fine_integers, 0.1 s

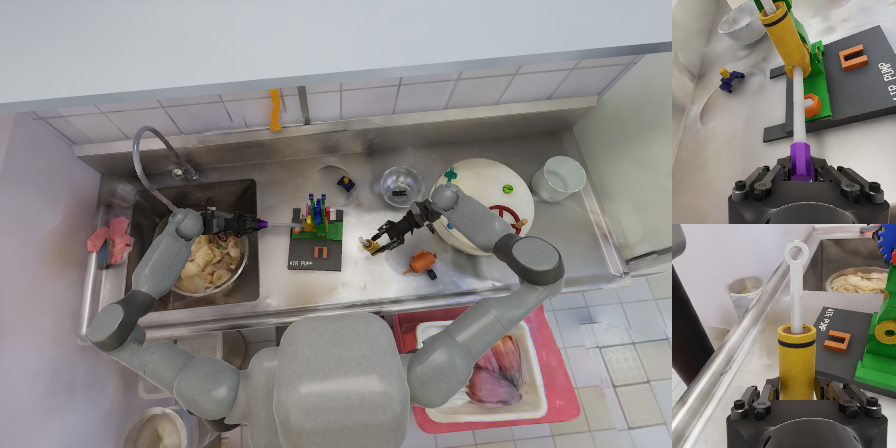R 387 -182 129, -29 75 -59, 95 30 -9, 38. L 530 200 86, 17 -73 -66, -92 13 -38, 22. Camera 75 -44 1285, 34 -2 -94, -10 -100 -2
38737,-18248,12885,-13805,-18066,-5959,3782,53004,19980,8590,15416,-20924,10852,2187

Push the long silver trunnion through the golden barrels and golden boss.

38739,-18245,12889,-13797,-18064,-5980,0,52911,19459,8688,15386,-20924,10880,0
